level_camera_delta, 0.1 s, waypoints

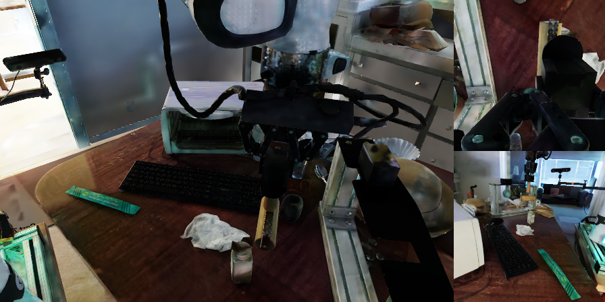R 85 329 417, -3 100 3, -98 -3 19, 46. Camera 655, 0 57 82, 100 0 0

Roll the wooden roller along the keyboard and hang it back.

R467501539496497498460
